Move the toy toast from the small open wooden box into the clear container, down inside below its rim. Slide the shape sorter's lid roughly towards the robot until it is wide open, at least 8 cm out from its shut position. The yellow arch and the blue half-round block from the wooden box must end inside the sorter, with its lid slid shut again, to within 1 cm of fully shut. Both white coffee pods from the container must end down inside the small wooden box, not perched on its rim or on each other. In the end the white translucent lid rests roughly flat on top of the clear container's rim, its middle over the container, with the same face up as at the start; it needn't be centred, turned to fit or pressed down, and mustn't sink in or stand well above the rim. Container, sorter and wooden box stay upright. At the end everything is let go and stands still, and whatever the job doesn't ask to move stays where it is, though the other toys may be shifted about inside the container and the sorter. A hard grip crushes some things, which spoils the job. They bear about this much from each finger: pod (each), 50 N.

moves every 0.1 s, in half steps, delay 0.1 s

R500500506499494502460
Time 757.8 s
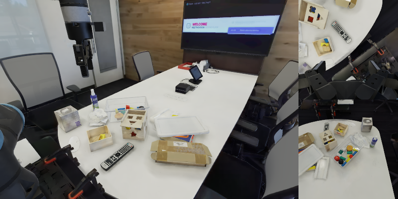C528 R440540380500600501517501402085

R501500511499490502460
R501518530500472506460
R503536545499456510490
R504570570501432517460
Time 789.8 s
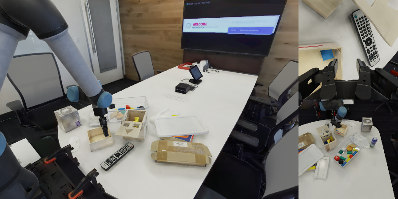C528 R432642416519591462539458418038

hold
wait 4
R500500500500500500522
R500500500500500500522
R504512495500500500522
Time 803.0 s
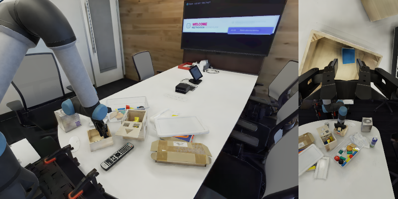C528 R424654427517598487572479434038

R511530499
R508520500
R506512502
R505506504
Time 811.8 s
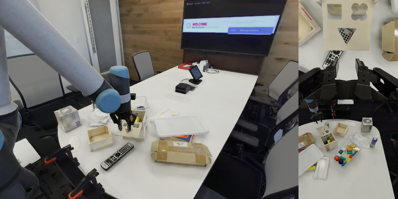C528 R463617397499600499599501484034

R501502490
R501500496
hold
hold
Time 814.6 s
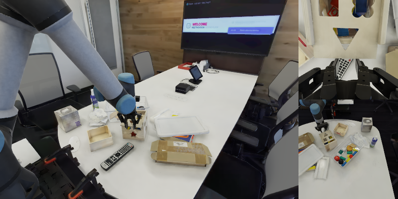C528 R468631420500600501599500483034

R505504537
R505504525
R503504518
R501504511
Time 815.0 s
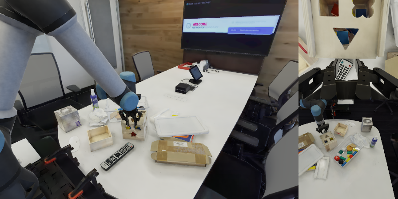C528 R468631425500600501599500483034

R500504506
R501504504
R501504502
R499502502
hold
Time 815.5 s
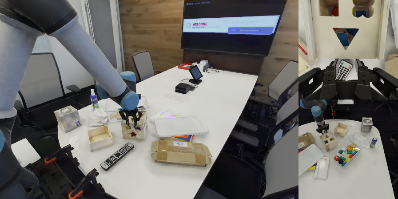C528 R468631426500600501599500483034

hold
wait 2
R500486500500500500512
R498474501500498500512
R489454528498488499512
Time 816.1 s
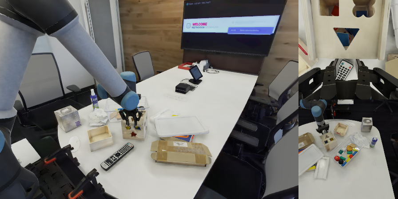C528 R468631426499600500599501484034

R479438554497476497512
R466438605493458496500
R453442647491444495500
R444458684489432495500
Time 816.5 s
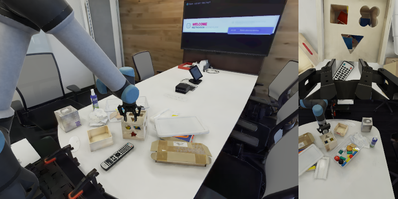C528 R466626432500600499600500492046

R435472706487426494500
R432492718487422496500
R429504725485420495500
R431526719484420497500
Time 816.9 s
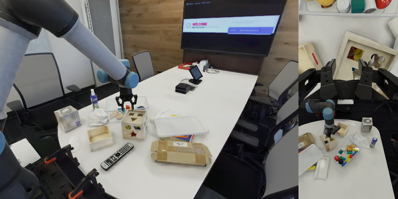C528 R459622455503600494598498522046

R434544716484422499500
R446566678485434500500
R456582644487444500500
R471580596492462500500
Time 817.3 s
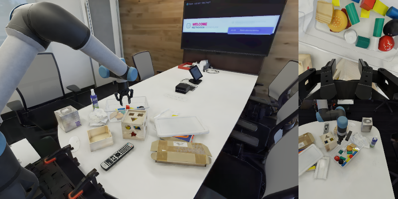C528 R452626481507599489586500551046

R484574558496476501500
R493556531498486501500
R498542514498492501500
R500526506
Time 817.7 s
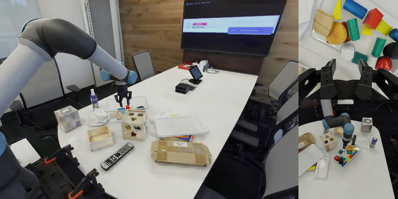C528 R449635490508599487579502561046

R501514502
R500508500
hold
hold
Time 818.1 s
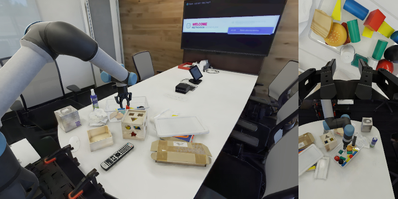C528 R449638490508599487578502563046

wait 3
R501512498502502501500
R503526497
R504552493502504501500
R507572490502506501500
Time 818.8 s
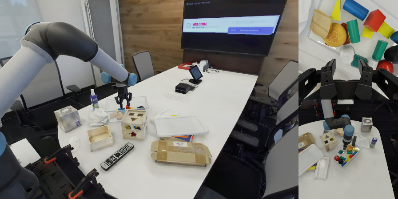C528 R449639490508599487578502563046

R508578488
R506578487
R505564489
R505550491
